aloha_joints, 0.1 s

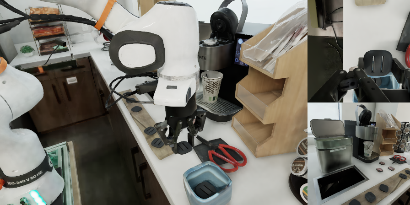R joints -43 -9 16 -143 3 137 61, 413 -212 116, 2 -3 -100, 100 0 2, 44. Camera 206 -551 478, 32 81 -49, 91 -42 -9
[-0.748, -0.160, 0.279, -2.494, 0.054, 2.388, 1.058, 0.53]

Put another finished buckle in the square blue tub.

[-0.807, 0.005, 0.207, -2.307, 0.021, 2.327, 0.953, 0.05]
